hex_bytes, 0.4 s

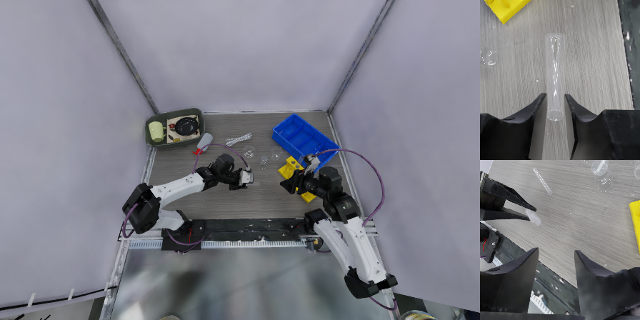R 179 743 316, -62 45 64, 78 46 42, 45. L 7 841 345, 82 58 1, -8 13 -99, 20. Camera 966, -2 87 50, 100 3 0

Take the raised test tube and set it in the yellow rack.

79F6C18E893386F86879E8A87968588718DF7D5FFF
